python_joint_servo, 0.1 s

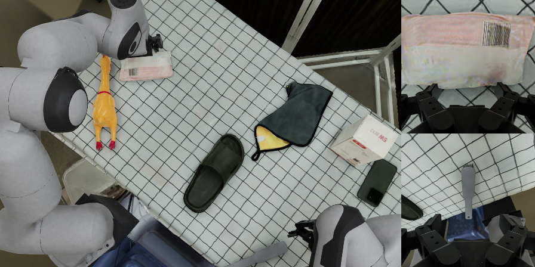R joints 17 -5 -25 -141 10 106 -28, 335 -252 177, -46 26 -85, -49 -87 0, 85. L joints 38 34 -12 -116 12 148 108, 538 506 12, 0 -1 -100, -70 71 -1, 80. Camera 243 7 1237, 16 13 -98, 64 -77 0
right.servo_j([0.300, -0.088, -0.438, -2.458, 0.170, 1.848, -0.485])
right.gripper.move(0.085)
left.servo_j([0.668, 0.593, -0.215, -2.021, 0.212, 2.586, 1.884])
left.gripper.move(0.080)

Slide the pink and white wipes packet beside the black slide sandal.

left.servo_j([0.646, 0.528, -0.201, -2.147, 0.214, 2.652, 1.797])
